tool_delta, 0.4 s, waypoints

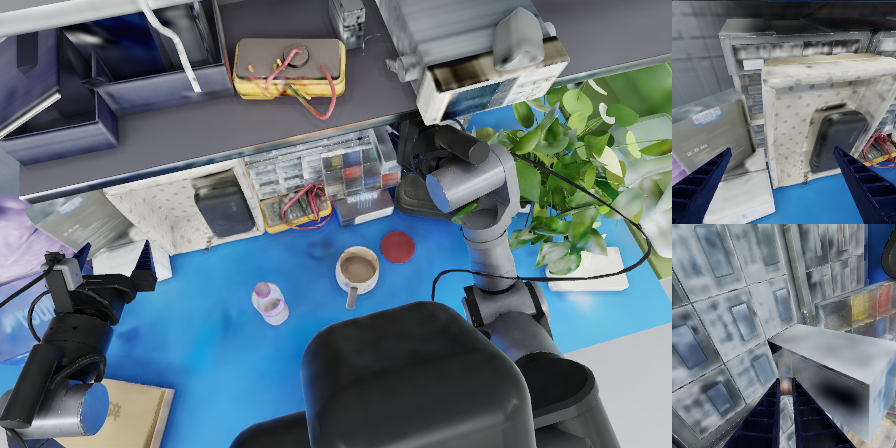R 118 740 530, -25 60 76, -6 77 -64, 13. L -386 705 259, -2 27 96, 100 -3 3, 103. Camera 1021, 0 92 39, 100 0 0

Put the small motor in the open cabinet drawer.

R500507512493501500487
